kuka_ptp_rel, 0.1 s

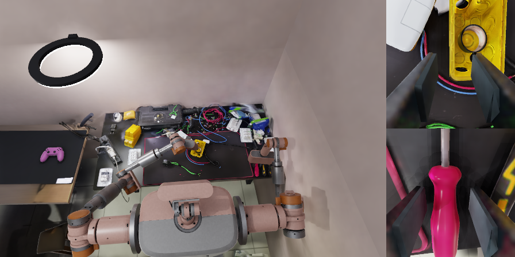R joints 118 -69 -87 -93 21 122 8, 398 -449 18, 0 0 -100, -17 -99 0, 36. L joints -130 -101 154 -82 -24 87 -51, 516 -32 95, 26 -27 -93, -36 -92 17, 28. Camera -158 -16 1353, 55 -3 -84, -7 -100 -1

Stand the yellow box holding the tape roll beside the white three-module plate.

R: PTP_REL {A1 1.18, A2 -0.03, A3 0.12, A4 -1.40, A5 0.23, A6 2.58, A7 0.49}
R: GRIP(35.0)
L: PTP_REL {A1 0.45, A2 -0.65, A3 0.34, A4 2.18, A5 0.83, A6 -1.72, A7 -0.11}
L: GRIP(27.7)
